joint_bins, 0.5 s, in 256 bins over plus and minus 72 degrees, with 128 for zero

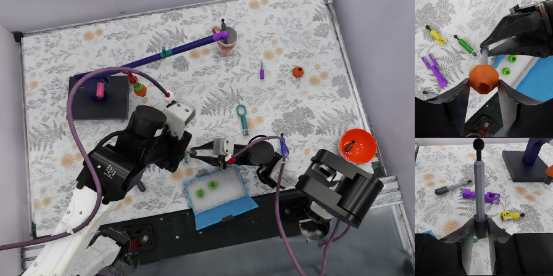R joints 44 102 21 81 -32 -3, 222 31 111, 24 97 0, 97 -24 7, 18. L joints -40 82 82 -59 12 -1, 223 71 216, 26 -48 -84, -69 -70 18, 37. Camera 116 9 883, 18 -3 -98, -18 -98 0

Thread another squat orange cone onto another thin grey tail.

128 128 128 129 128 128 0 127 128 127 130 128 128 0
